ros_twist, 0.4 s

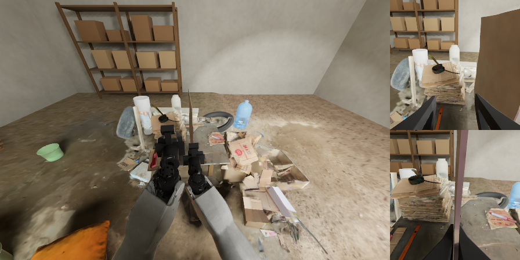R 634 79 265, 99 11 -1, 11 -99 0, 3. L 564 162 405, 99 12 1, 12 -99 0, 43. Base. Camera 153 61 727, 81 1 -58, 1 -100 0

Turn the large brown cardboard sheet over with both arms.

right_twist: {linear: {x: 0.000, y: 0.000, z: 0.000}, angular: {x: 0.00, y: 0.00, z: 0.00}}
right_gripper: {position: 0.000}
left_twist: {linear: {x: -0.009, y: 0.083, z: -0.114}, angular: {x: -0.01, y: -0.01, z: 0.00}}
left_gripper: {position: 0.045}
cmd_vel: {linear: {x: 0.000, y: 0.000}, angular: {z: 0.000}}
